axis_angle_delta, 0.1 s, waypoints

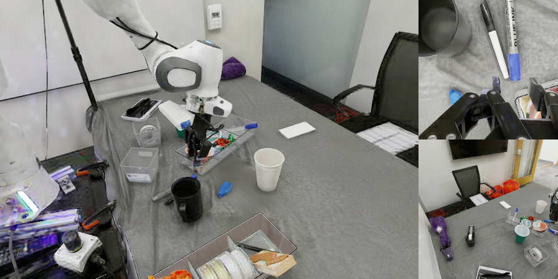R 461 -112 99, -24 -3 -97, -4 100 -2, 40. Camera 244 -727 617, 34 75 -57, 89 -45 -6

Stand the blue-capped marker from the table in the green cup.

position: -5.7 0.1 5.4; rotation: -0.08 -0.01 -1.00 35.4; gripper: 4.0
